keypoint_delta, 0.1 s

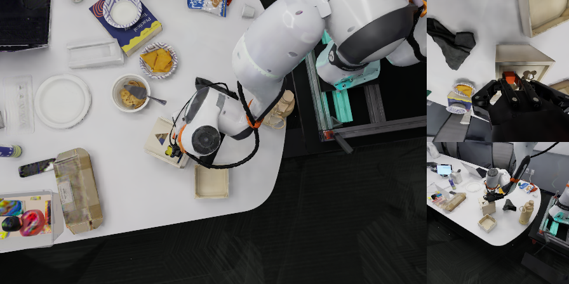R -117 987 113, -29 95 13, -43 0 -90, 29. Camera 1135, 0 100 9, 100 0 0

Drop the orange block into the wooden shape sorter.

R500500500507500514493500487
